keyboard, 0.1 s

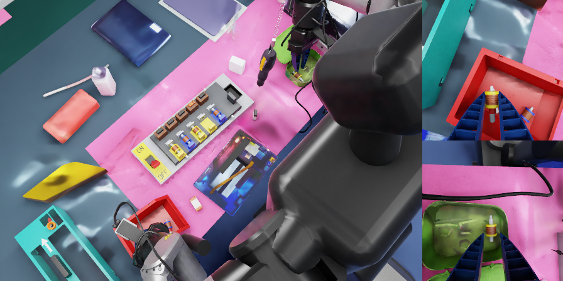R 296 1098 648, 6 89 -44, -73 -27 -63, 24. L -197 1072 82, -47 85 25, 46 0 89, 19. Camera 1150, 0 94 33, 100 0 0

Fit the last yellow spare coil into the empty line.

R> f4 x1 L> x19
